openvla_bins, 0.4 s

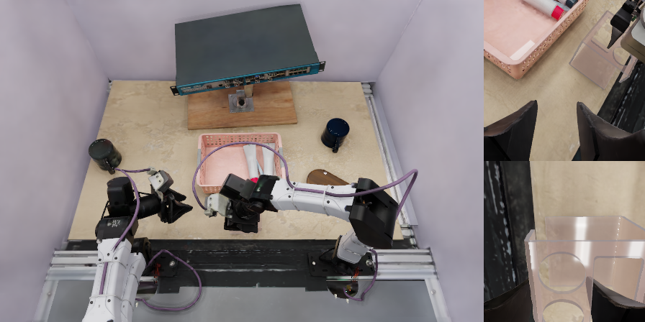R 10 192 920, -34 48 81, -1 -86 51, 51. L -171 123 885, 81 -24 53, 56 57 -60, 42. Camera 970, 1 -48 -88

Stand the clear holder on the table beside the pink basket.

128 128 128 128 128 128 209 128 128 128 128 128 128 121
